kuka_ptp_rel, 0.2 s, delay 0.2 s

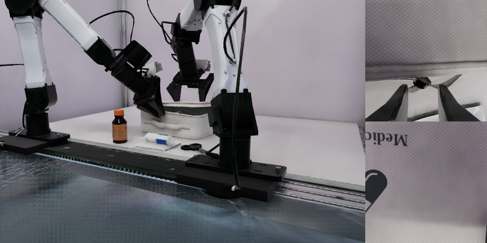R joints 43 112 90 -47 18 40, 338 -37 108, 46 0 -89, 0 -100 0, 85. L joints -60 84 38 3 -30 -50, 234 24 85, 75 -30 -59, -10 -94 34, 20. Camera -570 -490 237, 87 46 -19, 47 -88 0

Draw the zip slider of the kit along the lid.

R: PTP_REL {A1 -0.03, A2 -0.18, A3 1.35, A4 -1.57, A5 -0.08, A6 -0.01}
R: GRIP(86.0)
L: PTP_REL {A1 -0.91, A2 -0.86, A3 -0.36, A4 -1.32, A5 -0.68, A6 -0.76}
L: GRIP(86.0)
